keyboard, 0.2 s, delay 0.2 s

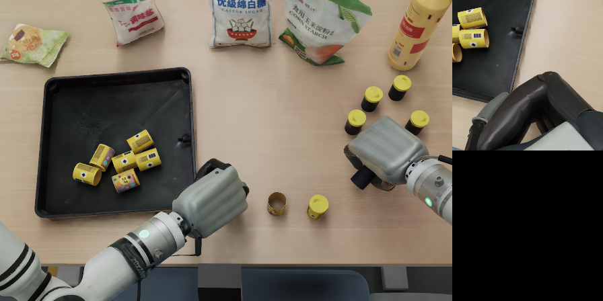R 213 815 303, -14 98 -12, -66 0 76, 25, tips -19 96 119, -35 118 143, -32 75 86, -48 77 74, -62 75 62. L -50 789 271, -12 86 49, 96 -2 29, 44, tips 4 90 125, 20 129 145, 21 76 82, 37 80 72, 54 79 61. Camera 867, -3 92 39, 100 3 0

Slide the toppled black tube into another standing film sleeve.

R> d2 r3 i1 q1 l1 x7 L> a28 w6 k2 q7 l2 z6
